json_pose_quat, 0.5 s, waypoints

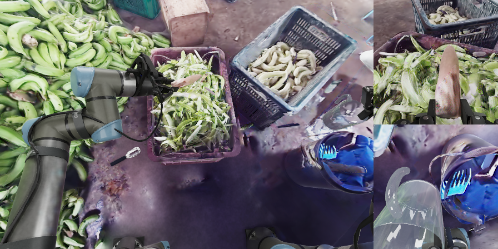R 454 -513 456, -41 15 -90, -34 -94 0, 6. L 640 68 362, 31 -74 -60, -92 -40 2, 33. Camera 292 53 925, 32 -5 -95, -6 -100 3
{"right": {"position": [0.454, -0.513, 0.456], "rotation": [0.037, -0.960, 0.166, 0.220], "gripper": 0.006}, "left": {"position": [0.640, 0.068, 0.362], "rotation": [0.252, 0.750, -0.488, 0.369], "gripper": 0.033}}

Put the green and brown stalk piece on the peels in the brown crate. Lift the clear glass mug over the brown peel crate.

{"right": {"rotation": [0.038, -0.960, 0.167, 0.220], "gripper": 0.000}, "left": {"position": [0.640, 0.068, 0.350], "rotation": [0.253, 0.750, -0.487, 0.369], "gripper": 0.048}}
